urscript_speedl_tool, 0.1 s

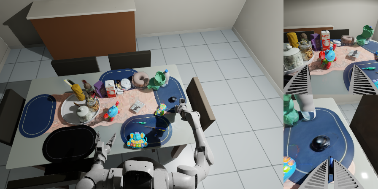R 330 1333 762, 4 77 64, 100 0 -6, 12. L -268 1189 445, 4 36 93, 100 1 -4, 119. Camera 1380, 0 83 56, 100 1 0

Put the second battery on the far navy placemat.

speedl(in_tool([-0.015, -0.009, 0.058, 0.00, 0.00, 0.00]), a=5) # right
rq_move(255) # right
speedl(in_tool([0.000, 0.000, 0.000, 0.00, 0.00, 0.00]), a=5) # left
rq_move(2) # left
